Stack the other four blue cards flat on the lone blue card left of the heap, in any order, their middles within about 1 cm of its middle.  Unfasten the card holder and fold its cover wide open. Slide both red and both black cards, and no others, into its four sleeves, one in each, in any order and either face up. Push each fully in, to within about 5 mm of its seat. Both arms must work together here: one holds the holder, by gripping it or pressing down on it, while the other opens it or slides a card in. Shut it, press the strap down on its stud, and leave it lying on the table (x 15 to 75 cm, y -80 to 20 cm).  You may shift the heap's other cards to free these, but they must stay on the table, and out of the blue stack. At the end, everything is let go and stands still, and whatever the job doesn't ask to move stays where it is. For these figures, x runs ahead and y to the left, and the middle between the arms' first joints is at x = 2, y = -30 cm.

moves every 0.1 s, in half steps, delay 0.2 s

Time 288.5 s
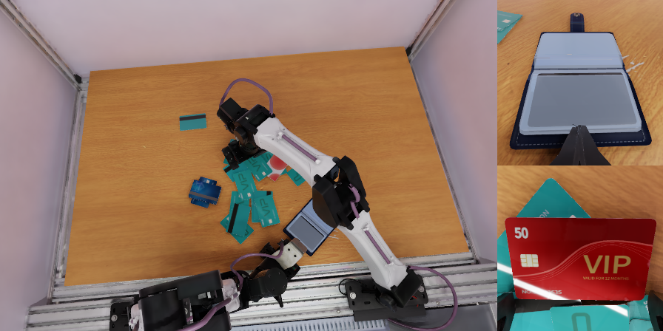C570 R500717333493599511587500550093 L533715269565543563570499429000

R502508500 L496524500495502508500
R502508500 L496524500495502508500
R502508500 L496524500495502508500
R502508500 L496524498495502508500
R502508500 L496524500495502508500
R502508500 L496524500495502508500
R502508500 L496524500495502508500
R502508500 L496524500495502508500
R502508502 L496524500495502508500
R502508500 L496524500495502508500
R502508500 L496524500495502508500
R502508500500502498495 L496524498495502508500
R502508500500502498495 L496524500495502508500
R502508500500502498494 L496524500495502508500
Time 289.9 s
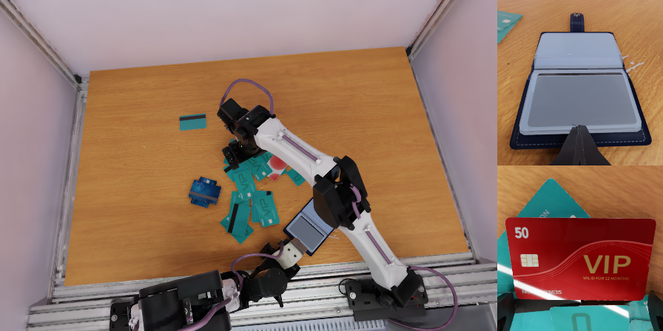C570 R499717333493599511587501550092 L533715269565543563570499429000

R504508500500500498494 L496524500495502508500
R504508500500500498494 L496524500495502508500
R506508499500500498494 L496524500495502508500
R506508499500500498494 L496524500495502508500
R506508499500500498495 L496524500495502508500
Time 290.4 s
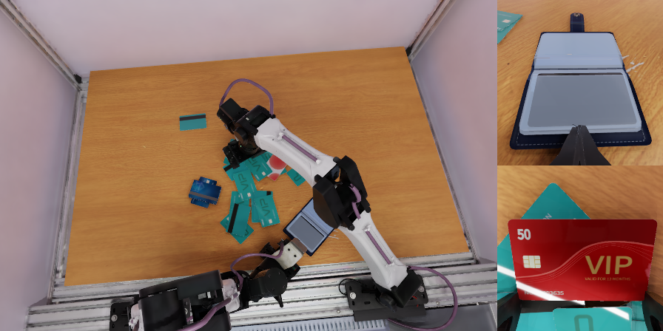C570 R499717334492599512587501549084 L533715269565543563570499429000

R506508499498500498507 L496524500495502508500
R506494499 L496524500495502508500
R506480499 L496524500495502508500
R506462499 L496524500495502508500
R506446499 L496524500495502508500
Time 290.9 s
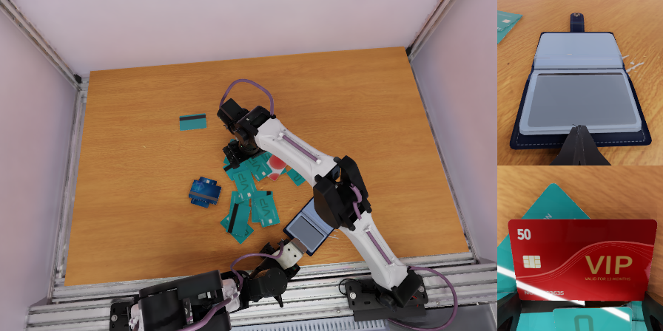C570 R499717334492599512587501549084 L533715269565543563570499429000

R504432502 L496524500495502508500
R504428502 L496524500495502508500
R504446500 L496524500495502508500
R506468497 L496524500495502508500
R508484495 L496524500495502508500
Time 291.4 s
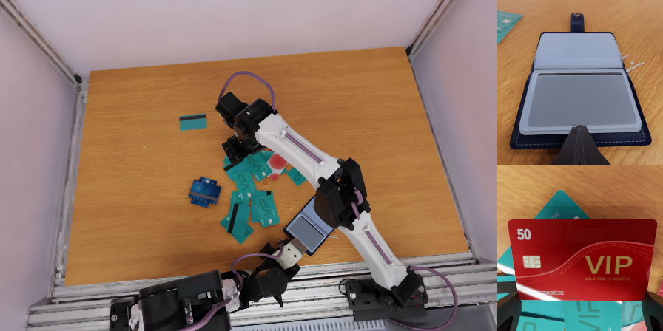C570 R499708334492599512587501549084 L533715269565543563570499429000

R508490497 L496524500495502508500
R504486500 L496524500495502508500
R502486502 L496524500495502508500
R500486504 L496524500495502508500
R499488506 L496524500495502508500
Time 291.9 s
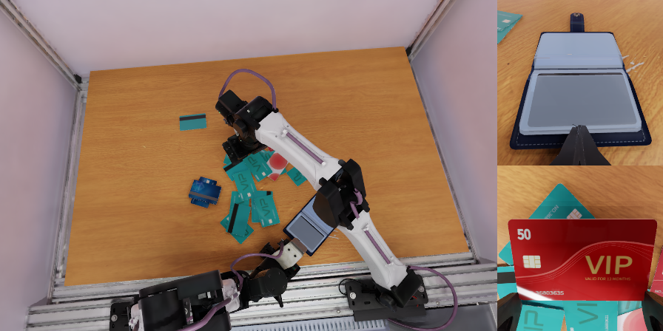C570 R500707333494599510587500549084 L533715269565543563570499429000

R500492504 L496524500495502508500
L496524500495502508500
L496524500495502508500
L496524500495502508500
L496524498495502508500
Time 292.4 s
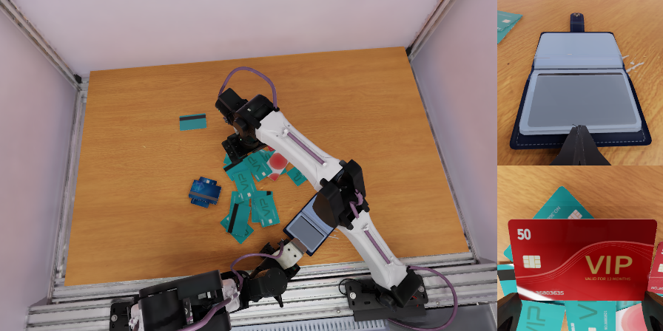C570 R500706333493599511587501549084 L533715269565543563570499429000

R506484495 L496524500495502508500
R511468487 L496524500495502508500
R527466462498516498500 L496524500495502508500
R546464438494530497500 L496524500495502508500
R539456445498530500500 L496524500495502508500
R528440450505538506500 L496524498495502508500
R522444454509544509500 L496524500495502508500
R524464456506538504500 L496524500495502508500
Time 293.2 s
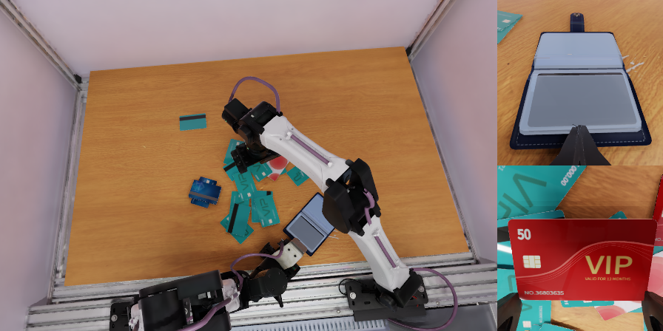C570 R507706324500600504592499539084 L533715269565543563570499429000

R531468448502542504500 L496524500495502508500
R533472447504546504500 L496524500495502508500
R532476453502538504500 L496524500495502508500
R533470447501542506500 L496524500495502508500
R531468444503546508500 L496524500495502508500
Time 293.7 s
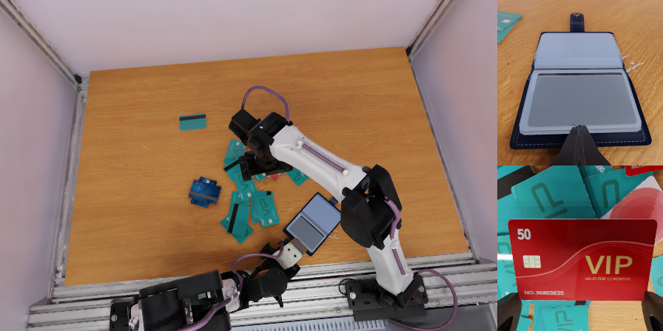C570 R515705312504600500599496516084 L533715269565543563570499429000

R529476448501540506500 L496524500495502508500
R531476440497542508500 L496524500495502508500
R532478436497546510500 L496524500495502508500
R531484440495538508500 L496524500495502508500
R536480435495542508500 L496524500495502508500
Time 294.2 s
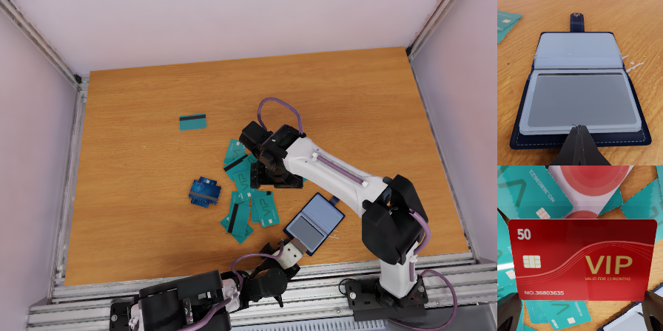C570 R521704304503600499600497492084 L533715269565543563570499429000

R534480433495546510500 L496524500495502508500
R531486438495538508500 L496524500495502508500
R536486433495542508500 L496524500495502508500
R536486431495546510500 L496524500495502508500
R534492437493538507500 L496524500495502508500
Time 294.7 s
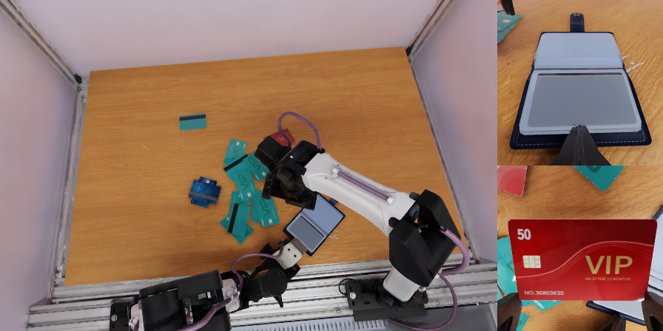C570 R528702293501600495595497469084 L533715269565543563570499429000

R534490437493538509500 L496524498495502508500
R527492444495536510500 L496524500495502508500
R533500439493536507500 L496524500495502508500
R526496450496530506500 L496524500495502508500
R518500459495526508500 L496524500495502508500
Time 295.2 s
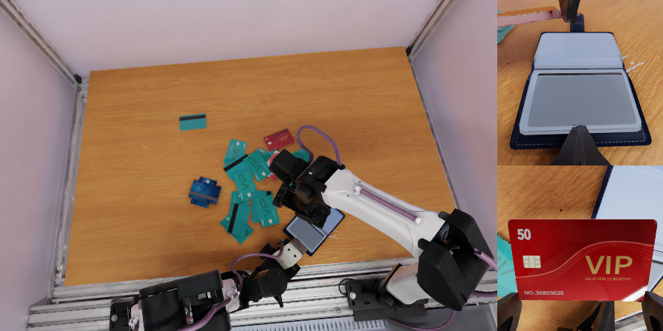C570 R535702283498600492586498449084 L533715269565543563570499429000

R515506465497522506500 L496524500495502508500
R515510465496520506500 L496524500495502508500
R515508469497518506500 L496524500495502508500
R510506473497516506500 L496524500495502508500
R510506473497516506500 L496524500495502508500
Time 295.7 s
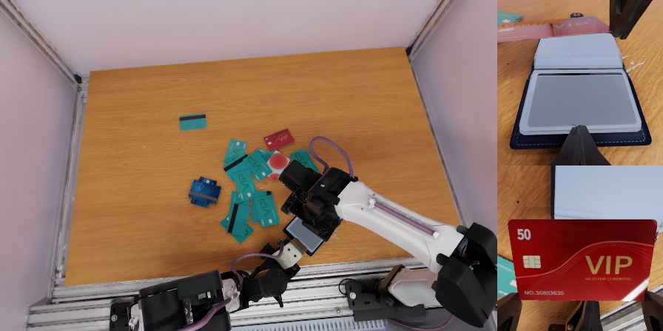C570 R538703278496599490578498438084 L533715269565543563570499429000

R510506473497516506500 L496524500495502508500
R512506473497514506500 L496524500495502508500
R510504477497510506500 L496524500495502508500
R506502480498506504500 L496524500495502508500
R503502484 L496524500495502508500
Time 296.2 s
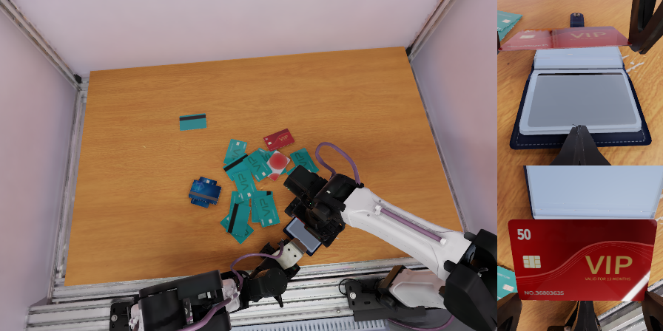C570 R539704276493599491574499432084 L533715269565543563570499429000

R505502484 L496524500495502508500
R505502484 L496524500495502508500
R505502484 L496524500495502508500
R505500486 L496524500495502508500
R503498492 L496524500495502508500
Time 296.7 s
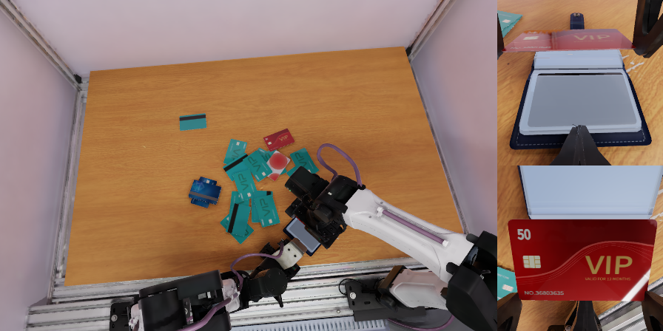C570 R540704275492599490572499431084 L533715269565543563570499429000

R500498496 L496524500495502508500
L496524498495502508500
L496524500495502508500
L496524500495502508500
L496524500495502508500
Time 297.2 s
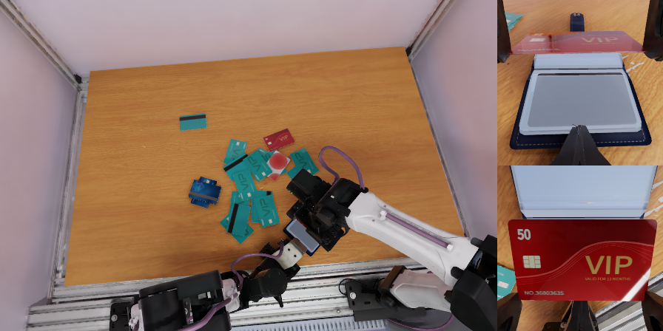C570 R540704274491599490572499431084 L533715269565543563570499429000

L496524500495502508500
R502508500 L496524500495502508500
R502514500 L496524500495502508500
R500520500 L496524500495502508500
R498520502 L496524500495502508500
R496520502 L496524500495502508500
R496522504 L496524500495502508500
R498522504 L496524500495502508500
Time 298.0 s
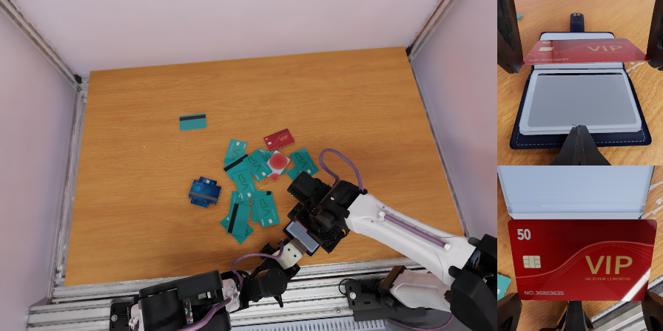C570 R540706273492599490572499431084 L533715269565543563570499429000

R498520504 L496524500495502508500
R500520502 L496524500495502508500
R500518502 L496524500495502508500
R502518500 L496524500495502508500
R502516502 L496524500495502508500
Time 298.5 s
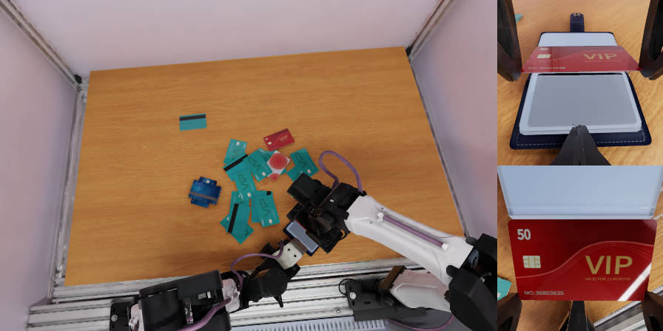C570 R540708273490599491572501431084 L533715269565543563570499429000

R502516500 L496524500495502508500
R502514500 L496524500495502508500
R502514500 L496524500495502508500
R502512500 L496524500495502508500
R502506500 L496524500495502508500
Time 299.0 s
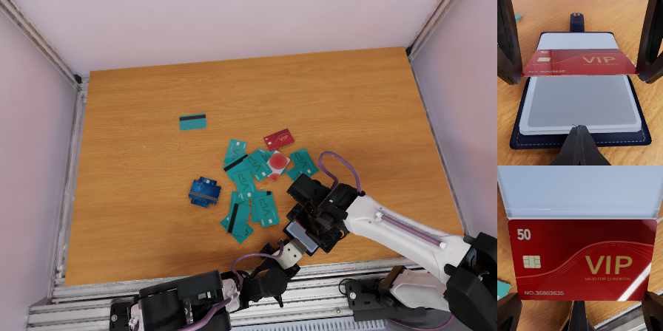C570 R540709273491599490572500431084 L533715269565543563570499429000

L496524500495502508500
L496524500495502508500
L496524500495502508500
L496524500495502508500
L496524500495502508500
L496524500495502508500
L496524500495502508500
R498502500 L496524500495502508500
R498504500 L496524500495502508500
R498504502 L496524500495502508500
R498504502 L496524500495502508500
R500504502 L496524500495502508500
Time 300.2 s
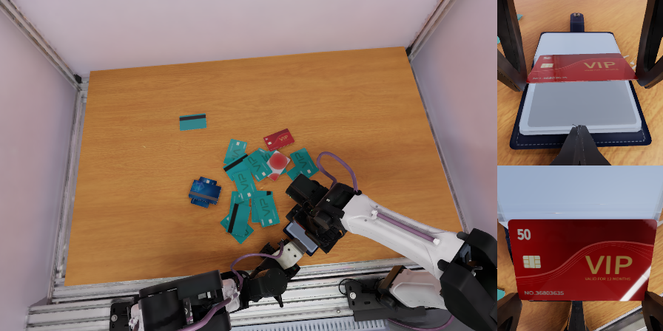C570 R540710273492599489572499431084 L533715269565543563570499429000

R500504502 L496524500495502508500
R504506504 L496524500495502508500
R506504504 L496524500495502508500
R505506506 L496524500495502508500
R505504506 L496524500495502508500
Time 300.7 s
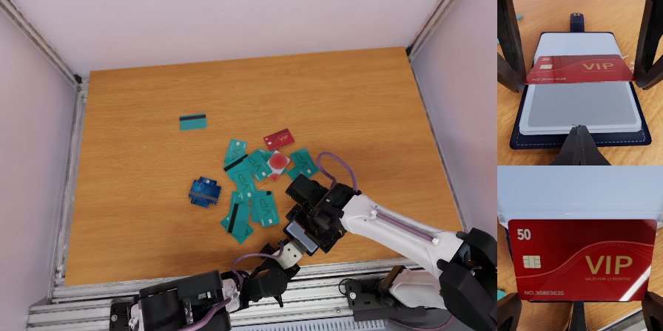C570 R540710274491599490572499431084 L533715269565543563570499429000

R506506504 L496524500495502508500
R506508504 L496524500495502508500
R506506504 L496524500495502508500
R504504504 L496524500495502508500
R502502502 L496524500495502508500
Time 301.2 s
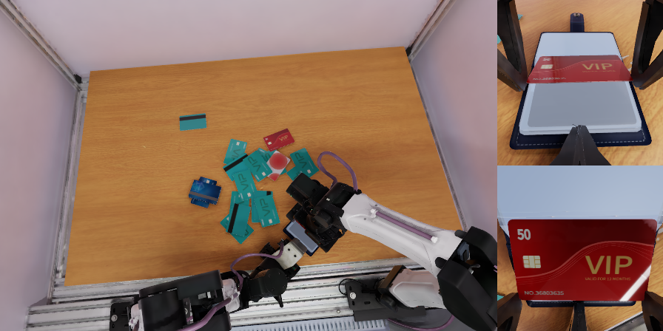C570 R540711274491599490572499430084 L533715269565543563570499429000

R498502498 L496524500495502508500
R496502496 L496524500495502508500
R496502496 L496524500495502508500
L496524500495502508500
R500502498 L496524500495502508500
R502502500 L496524500495502508500
R504502502 L496524500495502508500
R506500504 L496524500495502508500
R506500504 L496524500495502508500
R505500506 L496524500495502508500
R507502509 L496524500495502508500
R507502511 L496524500495502508500
R509502511 L496524500495502508500
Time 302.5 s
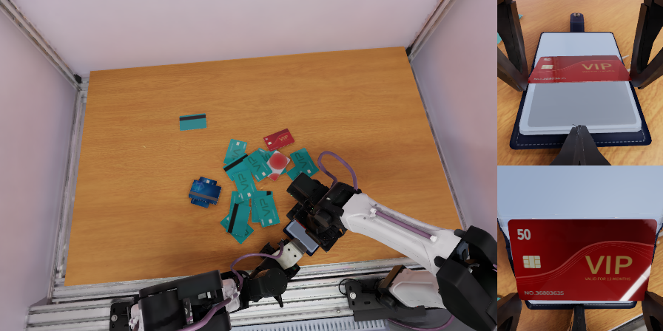C570 R541711274491599490572499430084 L533715269565543563570499429000

R511504513 L496524500495502508500
R515504515 L496524500495502508500
R515504515 L496524500495502508500
R515506513 L496524500495502508500
R515506513506498495500 L496524500495502508500
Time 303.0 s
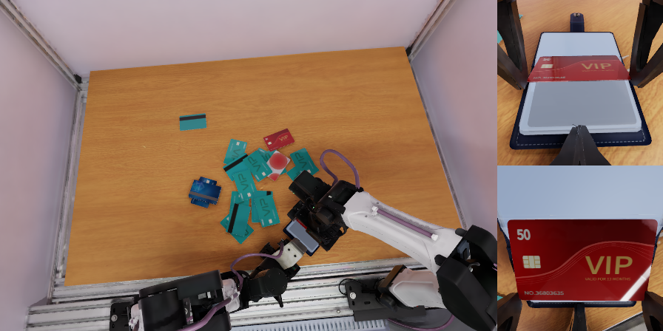C570 R541711275489599487572499430084 L533715269565543563570499429000

R515506513506498495500 L496524500495502508500
R515506513506498495500 L496524500495502508500
R515506513506498495500 L496524500495502508500
R515506511506498495500 L496524500495502508500
R515504513506498495500 L496524500495502508500
R513504513506498495500 L496524500495502508500
R505500506 L496524500495502508500
R494496496 L496524500495502508500
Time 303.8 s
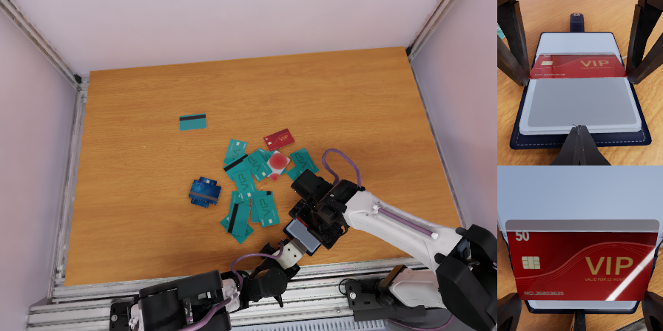C570 R543712277491599491572500431084 L533715269565543563570499429000

R489496491 L496524500495502508500
R489496491496502504500 L496524500495502508500
R491494491496502504500 L496524500495502508500
R491496493496502504500 L496524500495502508500
R491496493 L496524500495502508500
R493496493 L496524500495502508500
R492496495 L496524500495502508500
R494496496 L496524500495502508500
R494496497 L496524500495502508500
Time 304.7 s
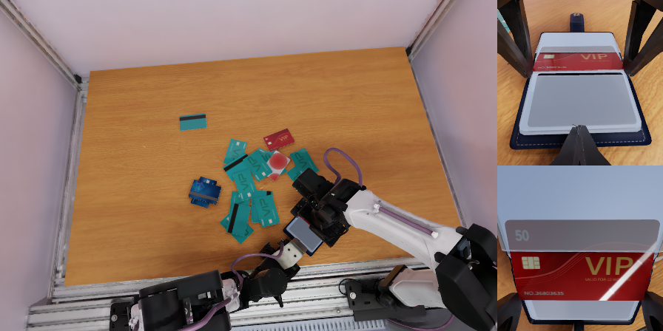C570 R543713277492599492572500431084 L533715269565543563570499429000

R496496498 L496524500495502508500
R496496500 L496524500495502508500
R498496502 L496524500495502508500
L496524500495502508500
R500498504 L496524500495502508500
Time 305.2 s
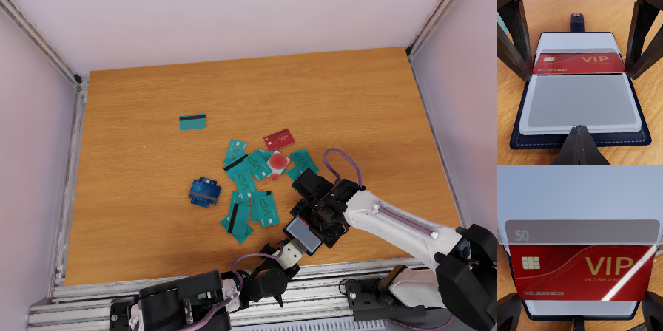C570 R543712277491599490572500431084 L533715269565543563570499429000

R499500506 L496524500495502508500
R501500506 L496524500495502508500
R499500506 L496524500495502508500
R500500504 L496524500495502508500
R500500504 L496524500495502508500
L496524500495502508500
L496524500495502508500
R503502506 L496524500495502508500
R507504511 L496524498495502508500
R511504515 L496524500495502508500
R513506517 L496524500495502508500
R516508519 L496524500495502508500
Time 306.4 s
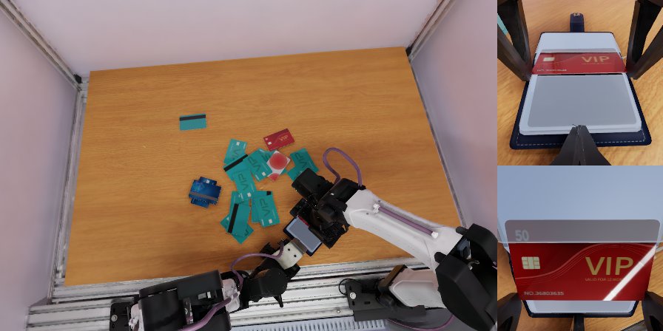C570 R543712277491599490572499431084 L533715269565543563570499429000

R516508519 L496524500495502508500
R518510520 L496524500495502508500
R518510520 L496524500495502508500
R521512518 L496524500495502508500
R519510518 L496524498495502508500
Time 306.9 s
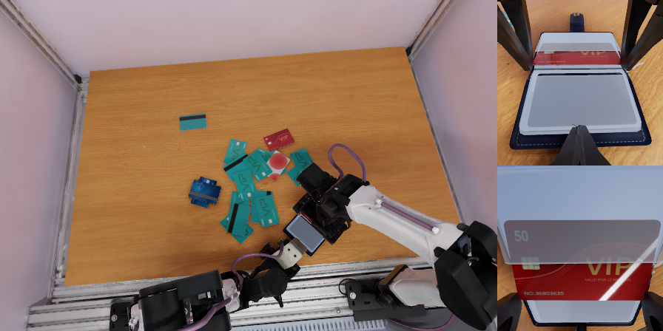C570 R545713279490599490571500430084 L533715269565543563570499429000

R515510511 L496524500495502508500
R513510511 L496524500495502508500
R513510511 L496524500495502508500
R515510511 L496524500495502508500
R515510511 L496524500495502508500
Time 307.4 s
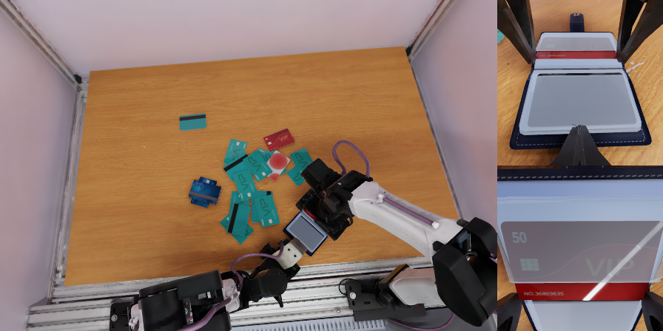C570 R547713282490599490572500430084 L533715269565543563570499429000

R511508509 L496524500495502508500
R509508507 L496524500495502508500
R507506507 L496524500495502508500
R507506507 L496524500495502508500
R510506505 L496524500495502508500
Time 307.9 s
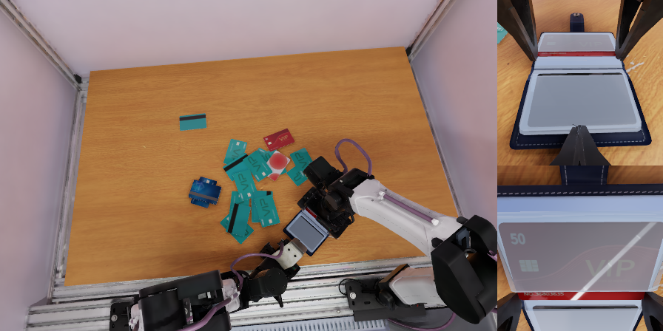C570 R548714283490599490571500430084 L533715269565543563570499429000

R508506505 L496524500495502508500
R508506505 L496524500495502508500
R510506505 L496524500495502508500
R510506505 L496524500495502508500
R508504505 L496524500495502508500
R510504503 L496524500495502508500
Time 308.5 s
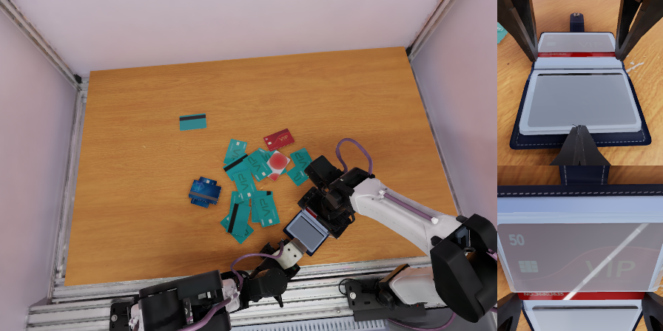C570 R548714283489599488572500430084 L533715269565543563570499429000

R508504505 L496524500495502508500
R508504503 L496524500495502508500
R508504503 L496524500495502508500
R508504503 L496524500495502508500
R508504505 L496524500495502508500
R508502505 L496524500495502508500
R508502503 L496524500495502508500
R508504505 L496524500495502508500
R506502503 L496524500495502508500
R504502502 L496524500495502508500
R504502502504500496514 L496524500495502508500
R504502502 L496524500495502508500
R504502502 L496524500495502508500
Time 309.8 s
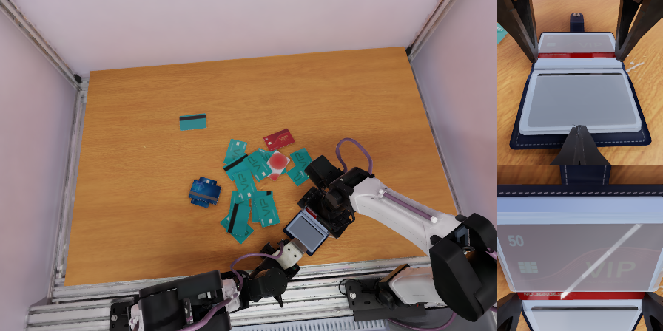C570 R548714283489599488572500431086 L533715269565543563570499429000

R497502492498502500494 L496524500495502508500
R493500485494504501495 L496524500495502508500
R493500485494504503500 L496524500495502508500
R491500487494504503500 L496524498495502508500
R493500487494504503500 L496524500495502508500
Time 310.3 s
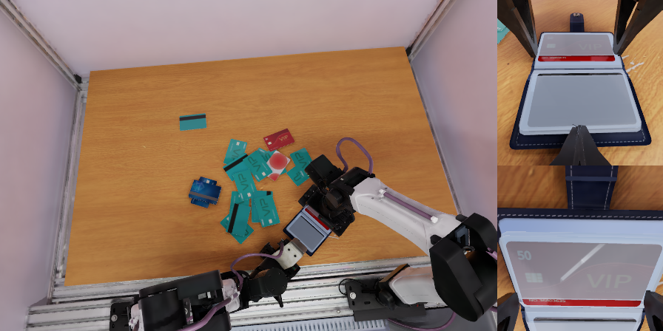C570 R550715285493599492573500432088 L533715269565543563570499429000

R493500487494504503500 L496524500495502508500
R493498489494504503500 L496524500495502508500
R495496490496502504500 L496524500495502508500
R495490492 L496524500495502508500
R497482494 L496524500495502508500
R497474494 L496524500495502508500
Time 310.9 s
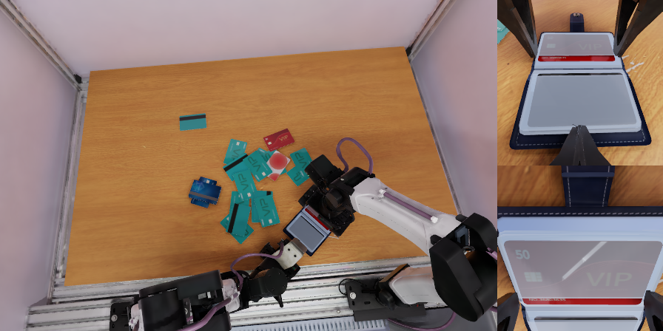C570 R549715284492599492572500431088 L533715269565543563570499429000

R498466496 L496524500495502508500
R496466500505454506500 L496524500495502508500
R494466505513410511500 L496524500495502508500
R489468511519370518500 L496524500495502508500
R487468515522348520500 L496524500495502508500
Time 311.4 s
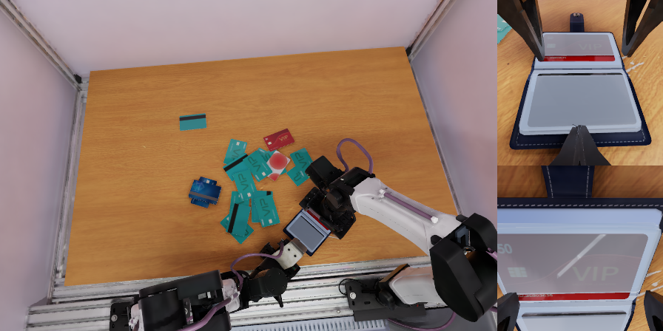C570 R551714282493599488576497435088 L533715269565543563570499429000

R487468517524336522500 L496524500495502508500
R487468517524330524500 L496524500495502508500
R486470519526326524500 L496524500495502508500
R484472521526324524500 L496524500495502508500
R489476529525368518500 L496524500495502508500
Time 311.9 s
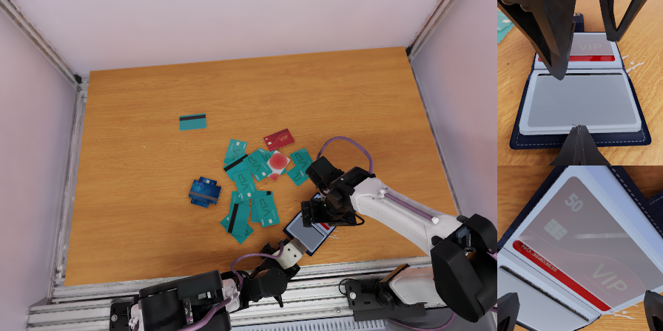C570 R551714280494599486597509521088 L533715269565543563570499429000

R491480535523412514500 L496524500495502508500
R494482542521450508500 L496524500495502508500
R496484546522470506500 L496524500495502508500
R496486548522480504500 L496524500495502508500
R498488550522486502500 L496524500495502508500
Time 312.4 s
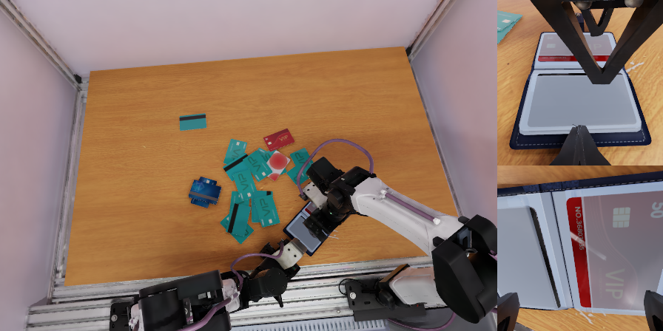C570 R552713280496599485574513566088 L533715269565543563570499429000

R498488550522490504500 L496524500495502508500
R496486544518492504500 L496524500495502508500
R497486534514494503500 L496524500495502508500
R496486528512494501500 L496524500495502508500
R496486528512494501500 L496524500495502508500
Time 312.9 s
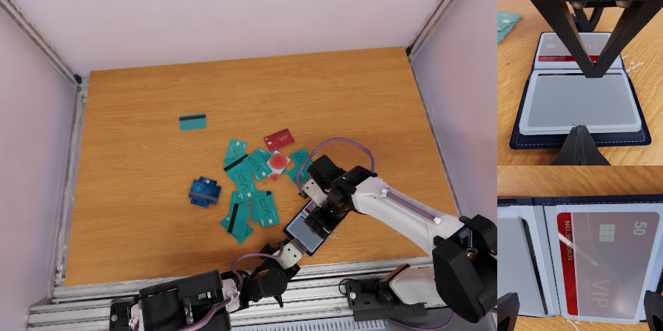C570 R553714283496599489571510569088 L533715269565543563570499429000

R496486526512494501500 L496524500495502508500
R494486524510496503500 L496524500495502508500
R494486522508496503500 L496524500495502508500
R497490514506498503500 L496524500495502508500
R497492508 L496524500495502508500
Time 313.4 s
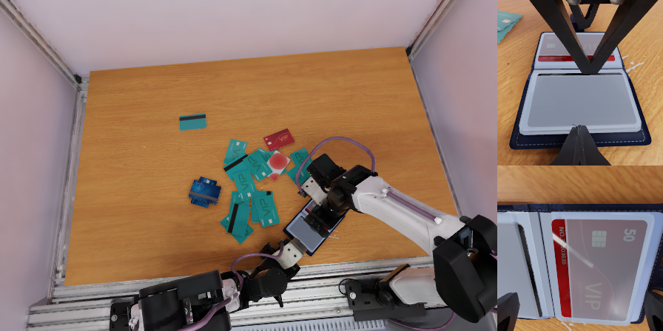C570 R552713285496600492570508571088 L533715269565543563570499429000

L496524500495502508500
L496524500495502508500
L496524500495502508500
L496524500495502508500
L496524500495502508500
L496524500495502508500
L496524500495502508500
